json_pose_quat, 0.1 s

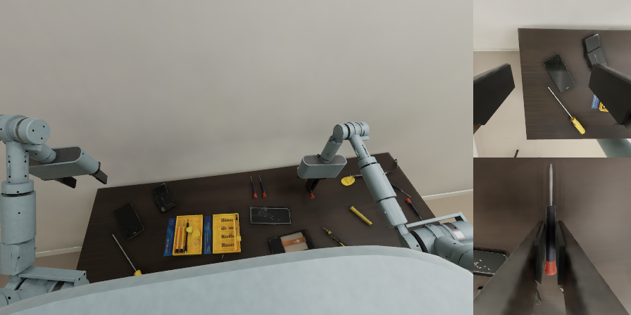R 456 -374 55, -4 8 -100, -6 -100 -8, 10. L 470 402 258, 21 -1 -98, 0 -100 1, 88. Base. Head -9 52. Camera 25 -11 863, 61 -8 -79, -14 -99 0
{"right": {"position": [0.456, -0.374, 0.055], "rotation": [0.038, -0.999, 0.030, 0.019], "gripper": 0.010}, "left": {"position": [0.470, 0.402, 0.258], "rotation": [0.004, 0.994, 0.001, 0.107], "gripper": 0.088}, "base": [0.000, 0.000, 0.000], "head": [-0.157, 0.905]}

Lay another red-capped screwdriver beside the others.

{"right": {"position": [0.491, -0.279, 0.035], "rotation": [0.018, -1.000, 0.015, 0.012], "gripper": 0.000}, "left": {"position": [0.469, 0.402, 0.258], "rotation": [0.003, 0.994, 0.001, 0.107], "gripper": 0.087}, "base": [0.000, 0.000, 0.002]}
